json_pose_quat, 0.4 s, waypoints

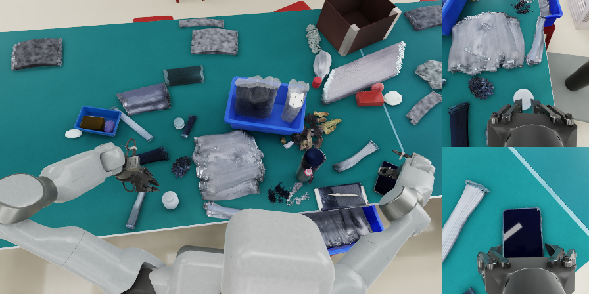R 576 -678 18, 29 -12 -95, -38 -93 0, 89. L 363 301 200, 7 -42 -91, -99 -17 0, 20. Camera -41 44 1384, 45 3 -89, 10 -100 2
{"right": {"position": [0.576, -0.678, 0.018], "rotation": [0.032, 0.969, -0.191, 0.156], "gripper": 0.089}, "left": {"position": [0.363, 0.301, 0.200], "rotation": [0.140, 0.747, -0.629, 0.165], "gripper": 0.020}}

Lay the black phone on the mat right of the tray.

{"right": {"position": [0.557, -0.673, 0.093], "rotation": [0.031, 0.969, -0.192, 0.154]}}
